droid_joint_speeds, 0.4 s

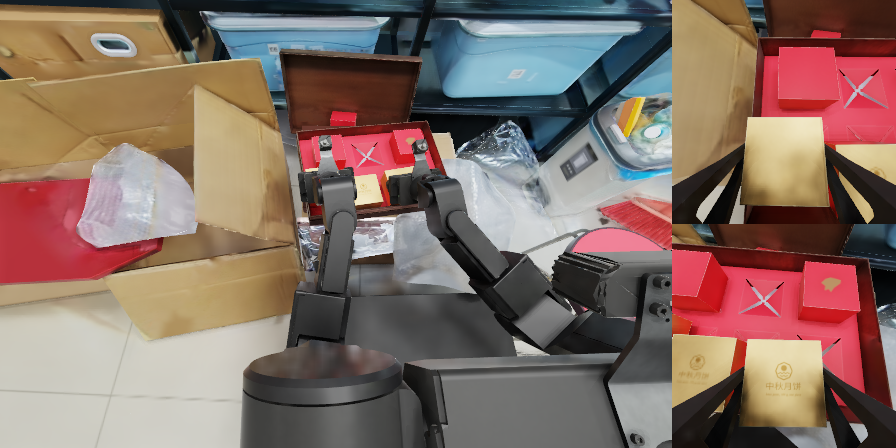R joints -17 2 41 -97 -7 -31 69, 441 5 452, 61 20 -77, 22 -97 -7, 80. L joints 8 -2 -10 106 -7 16 -77, 438 207 465, 61 15 -78, 16 -98 -7, 80. Camera 69 194 1091, 38 -2 -93, -2 -100 2

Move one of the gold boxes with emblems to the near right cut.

[-0.02, 0.12, -0.13, 0.05, -0.15, 0.05, -0.10, 0.23, 0.13, -0.08, 0.09, 0.20, 0.06, -0.09, -0.32, 0.22]
